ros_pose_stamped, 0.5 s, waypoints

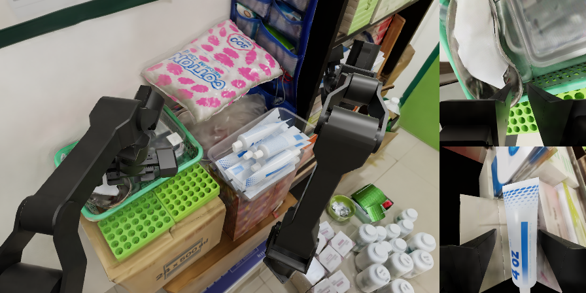R 275 -647 118, 67 -52 -53, -54 14 -83, 58. L 328 -54 98, 28 16 -95, -33 -91 -25, 21. Camera -60 -5 657, 48 -38 -79, -62 -78 0
right_pose: {position: {x: 0.2755, y: -0.6473, z: 0.1175}, orientation: {x: -0.472, y: 0.735, z: -0.457, w: 0.165}}
right_gripper: {position: 0.0581}
left_pose: {position: {x: 0.3277, y: -0.0542, z: 0.0983}, orientation: {x: -0.969, y: 0.184, z: -0.124, w: 0.106}}
left_gripper: {position: 0.0209}

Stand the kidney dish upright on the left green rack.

right_pose: {position: {x: 0.2758, y: -0.6479, z: 0.1191}, orientation: {x: -0.472, y: 0.735, z: -0.458, w: 0.165}}
right_gripper: {position: 0.0601}
left_pose: {position: {x: 0.3365, y: -0.0507, z: 0.0703}, orientation: {x: -0.969, y: 0.184, z: -0.125, w: 0.111}}
left_gripper: {position: 0.0222}
